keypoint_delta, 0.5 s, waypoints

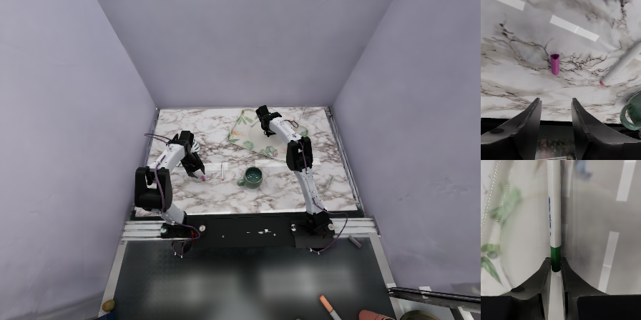R 200 925 722, 51 74 43, 14 43 -89, 11. L -207 889 421, 14 99 9, 86 -17 49, 37. Camera 959, 0 87 49, 100 0 0

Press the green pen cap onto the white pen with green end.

R501510486506513473504500490 L500500500504499501496501497
